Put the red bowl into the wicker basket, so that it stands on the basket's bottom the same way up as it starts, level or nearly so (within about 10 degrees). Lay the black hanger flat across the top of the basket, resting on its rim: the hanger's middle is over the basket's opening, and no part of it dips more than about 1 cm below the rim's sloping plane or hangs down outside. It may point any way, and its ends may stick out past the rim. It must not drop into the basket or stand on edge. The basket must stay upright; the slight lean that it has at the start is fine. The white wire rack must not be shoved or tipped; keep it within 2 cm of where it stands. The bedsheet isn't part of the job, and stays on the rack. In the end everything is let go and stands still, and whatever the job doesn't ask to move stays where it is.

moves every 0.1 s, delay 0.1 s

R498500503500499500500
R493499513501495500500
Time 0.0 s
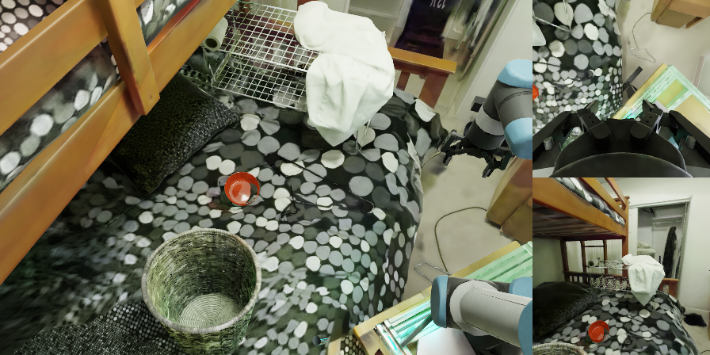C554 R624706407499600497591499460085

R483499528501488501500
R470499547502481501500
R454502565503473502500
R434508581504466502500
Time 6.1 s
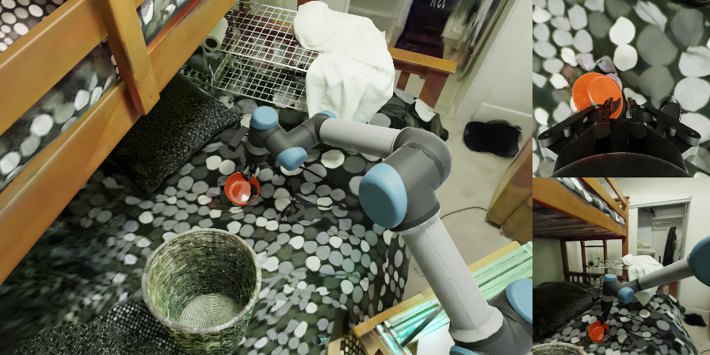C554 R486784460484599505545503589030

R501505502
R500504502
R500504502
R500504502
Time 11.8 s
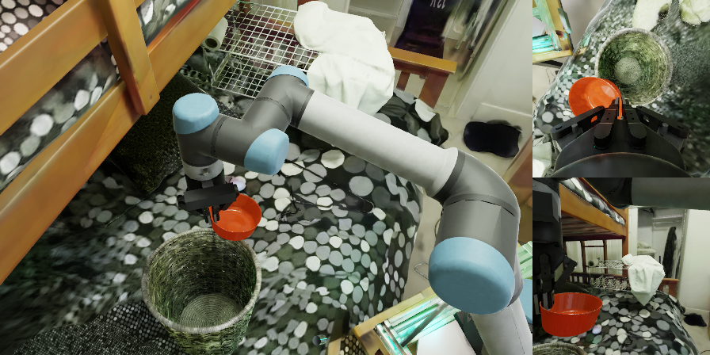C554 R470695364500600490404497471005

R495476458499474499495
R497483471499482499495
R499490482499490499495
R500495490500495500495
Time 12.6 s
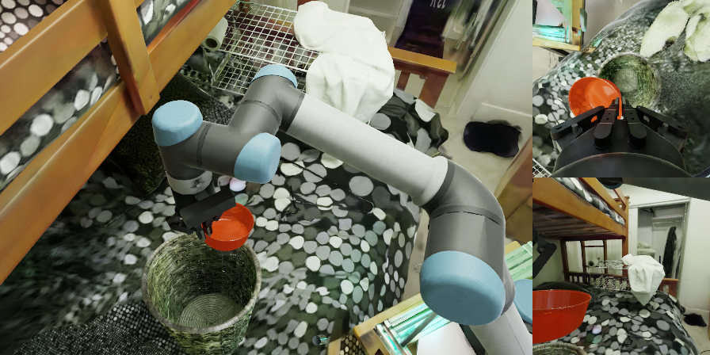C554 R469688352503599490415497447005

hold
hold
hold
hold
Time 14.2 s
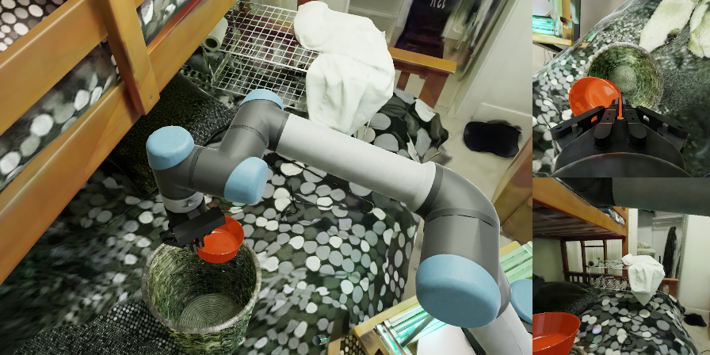C554 R462704350502599490415497447005

R475637475
R482612478
R488625473
R496629470
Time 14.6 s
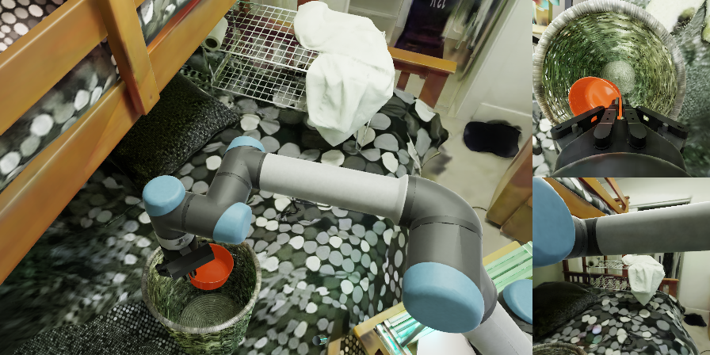C554 R455732346502600490415497447005

R500603475
R505603473
R509592474
R510577478
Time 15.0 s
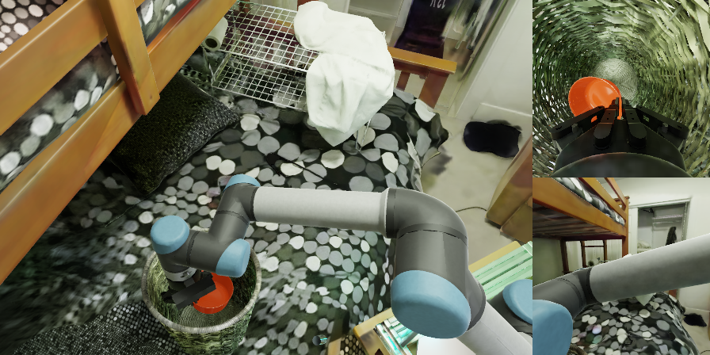C554 R454758341502600490415497447005

R508556483
R506537488
R504523492
R503514495
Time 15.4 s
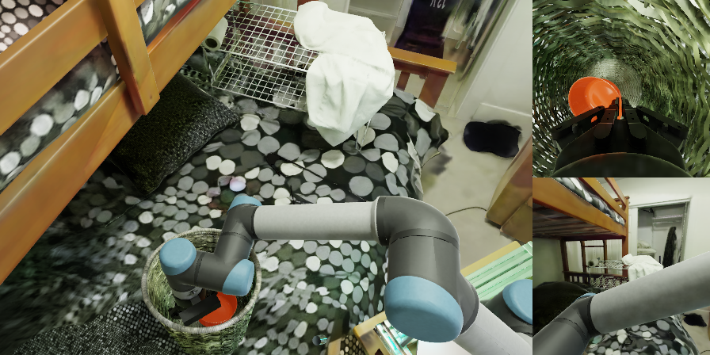C554 R456771337502600490415497447005

R502510496
R501507497
R501505498
R500502499
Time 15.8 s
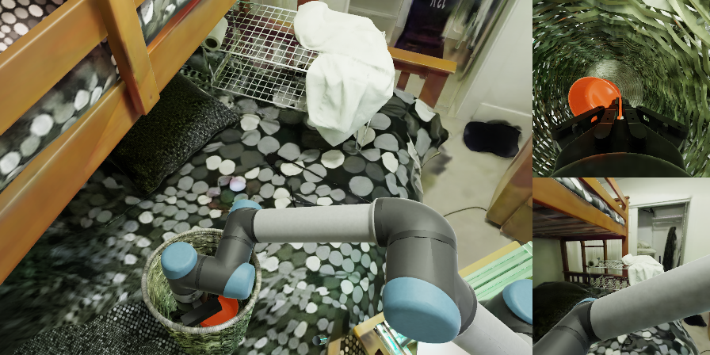C554 R456774336503599490415497447005

hold
hold
R499498501
R499497501
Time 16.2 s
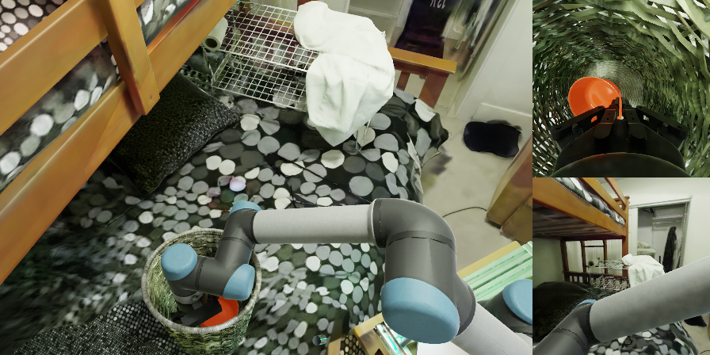C554 R456775335503599490415497447005

R499497501
R499498501
R499498501
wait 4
R501503500
R501506500
R501506500
R501506500
R501505500500499500516
R501505500500500499516
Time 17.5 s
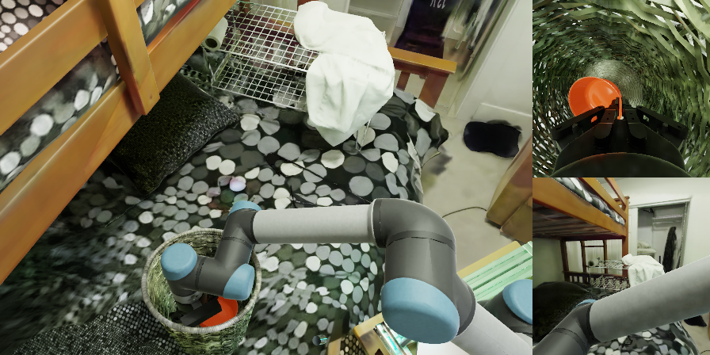C554 R456775336503599490415497447005

R501504500500500499516
R501503500500500499516
R504479507500500500510
R506455514
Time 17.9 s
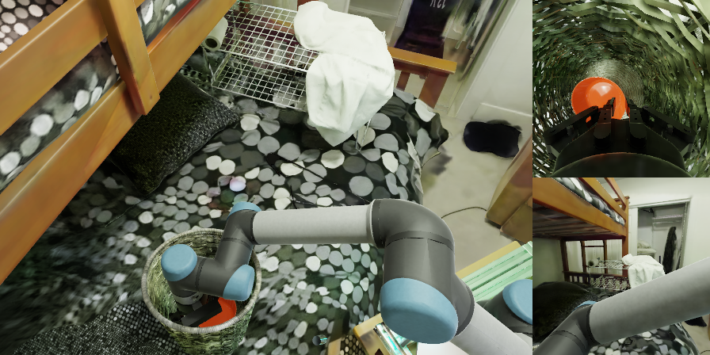C554 R456776336503599490415497447021

R508433520
R510416525
R507429521
R508424522
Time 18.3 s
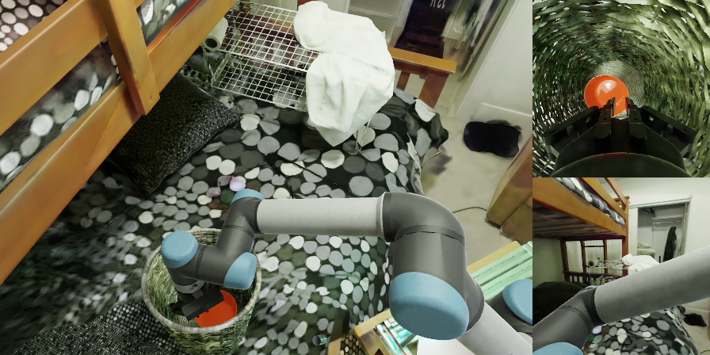C554 R459765339504599490415498447021

R508421523
R510414528
R508429523
R510426526
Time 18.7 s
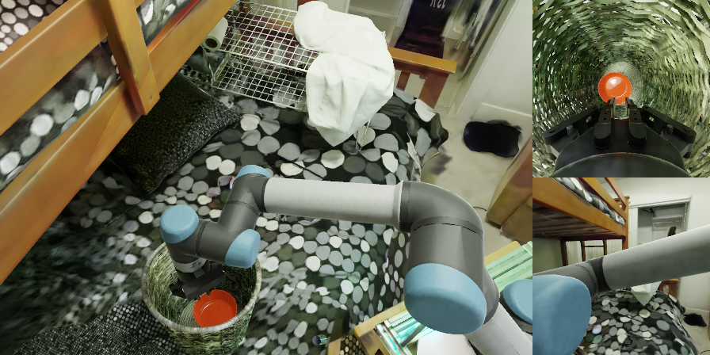C554 R461748345504599489415498447021

R513426531501502501500
R516421537501503501500
R513436531501503501500
R516436537502504501500
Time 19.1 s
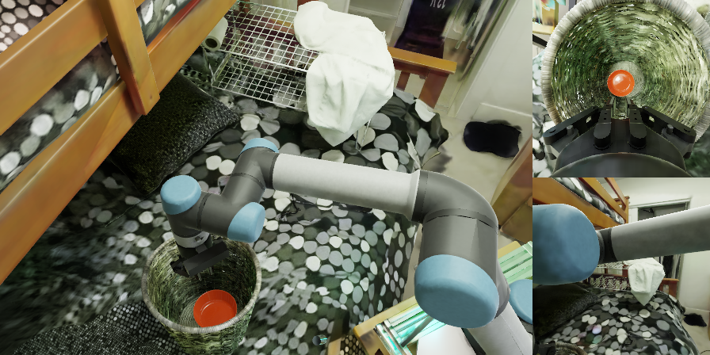C554 R463732352504599490415498448021

R519435542503505501500
R524432551504507502500
R520444542503506502500
R522443547503506502500
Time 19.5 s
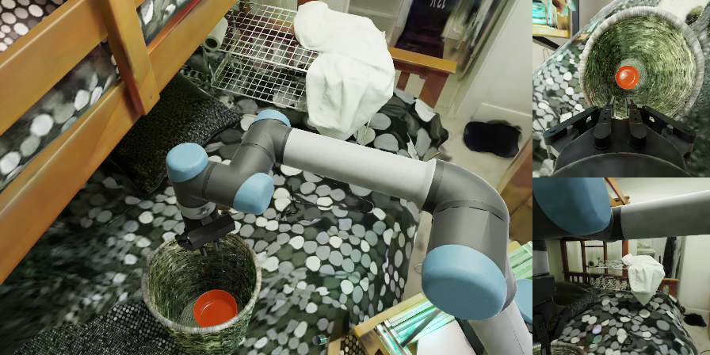C554 R468719361504600491413499451021

R517457534503505502500
R512468524502503501500
R508478515
R504484508
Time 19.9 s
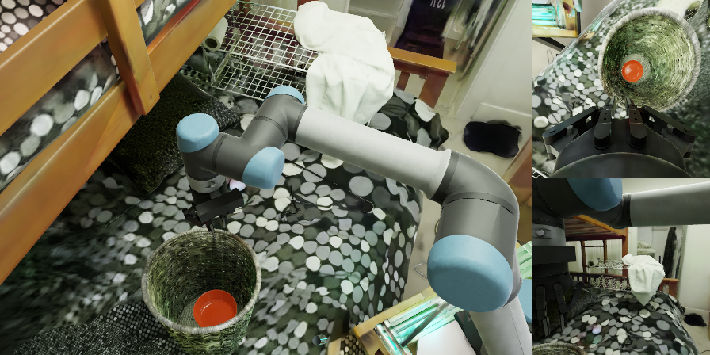C554 R472710370503600493411499455021

R503488504
R502490502
R501491501
R501494500
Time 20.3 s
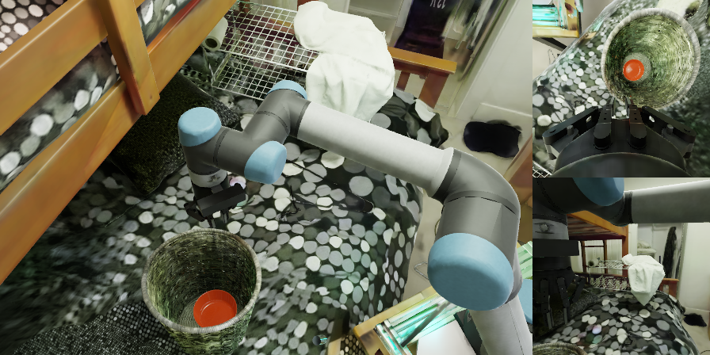C554 R473708372503600493411500455021

R500496500
hold
hold
R499502499
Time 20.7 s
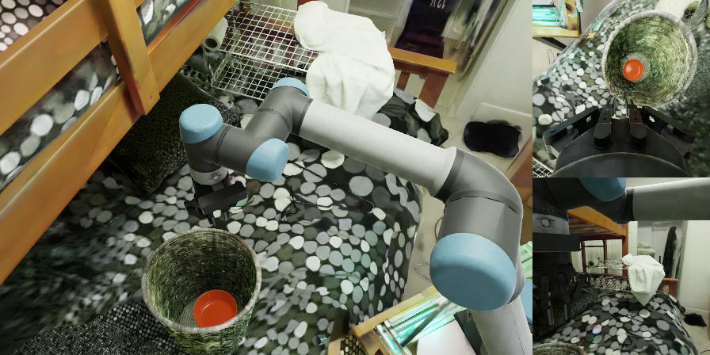C554 R473706372502600494411499455021

R500502499
R500502499
R500502499
R500502499
R500502499
R500502499
R500502500
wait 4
R499507508
R500525531501502501500
R504552565501505501500
R514584604502508501500
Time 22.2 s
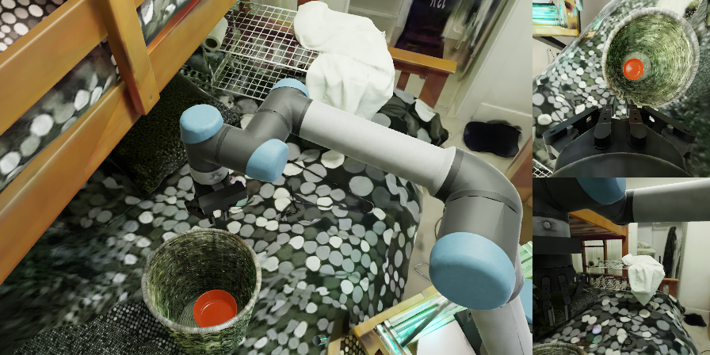C554 R473708374502600494410499456021

R514575593502508501500
R528597617502510500500
R525574589501507500500
R543596610502509500500
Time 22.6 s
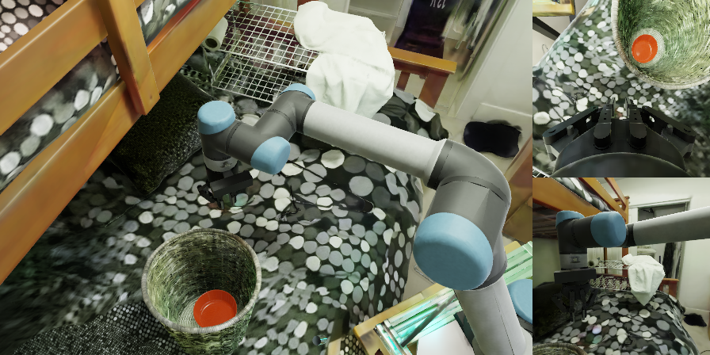C554 R476726397500600496408498461021

R536575584502507500500
R557596604502509500500
R547575579502507500500
R568593593502509500500
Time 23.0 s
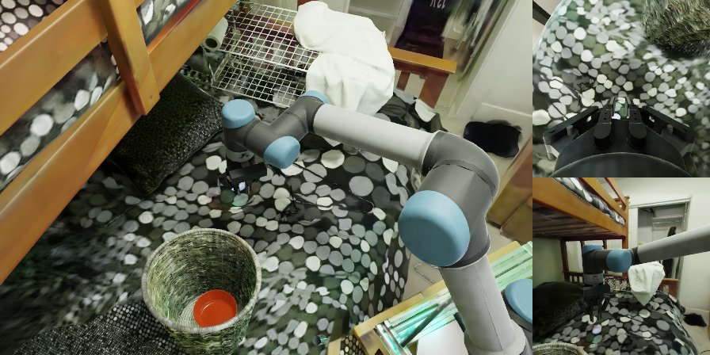C554 R485746420500600497405499468021

R555571570502507500500
R572584578502509499500
R557564558501507499500
R568571560501508499500
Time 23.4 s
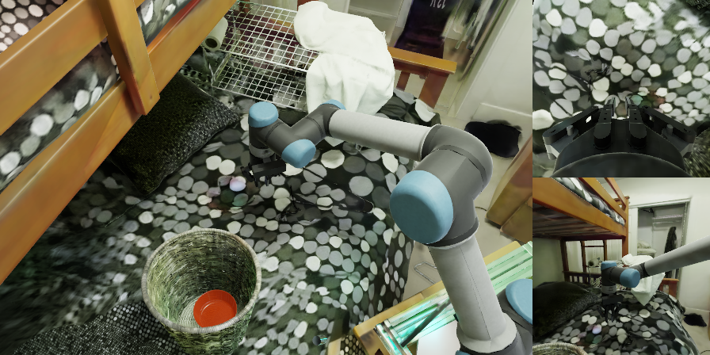C554 R499765439499600499403499474021

R570569555501507499500
R563560546501506499500
R547544532501505499500
R530528520501503500500
